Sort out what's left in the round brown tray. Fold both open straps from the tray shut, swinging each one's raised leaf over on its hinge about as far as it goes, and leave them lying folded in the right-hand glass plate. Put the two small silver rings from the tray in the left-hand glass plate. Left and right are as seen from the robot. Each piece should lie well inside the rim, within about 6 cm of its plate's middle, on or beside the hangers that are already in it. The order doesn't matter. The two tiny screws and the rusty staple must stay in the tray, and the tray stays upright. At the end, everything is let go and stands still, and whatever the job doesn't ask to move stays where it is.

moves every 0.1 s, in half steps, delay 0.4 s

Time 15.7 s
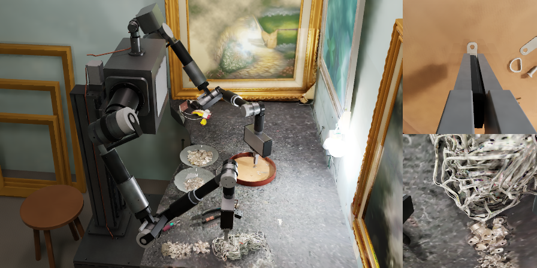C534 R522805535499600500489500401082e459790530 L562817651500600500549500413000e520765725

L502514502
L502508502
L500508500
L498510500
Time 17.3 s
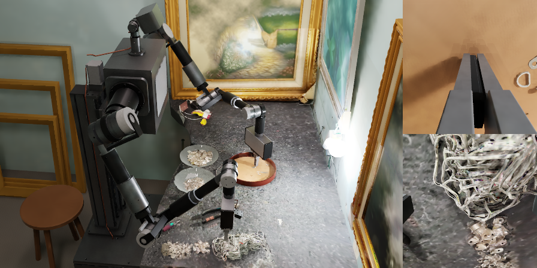C534 R522805535499600500489500401082e459790530 L563820652500600501549501413011e518766725

hold
hold
L498502500
L496504498500498500500
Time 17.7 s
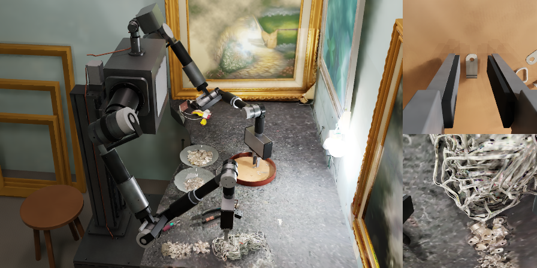C534 R522805535499600500489500401082e459790530 L563820651500600500549500413018e518766724

L496502498
L496502500
L496502498
L496504498500498500500
L498504500
L500504500
L500506500
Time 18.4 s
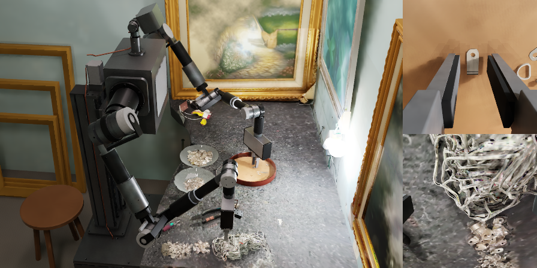C534 R522805535499600500489500401082e459790530 L562820651500600500549500413018e518767724

L500504500
L500504500
L500504500
L498504502
L498506500
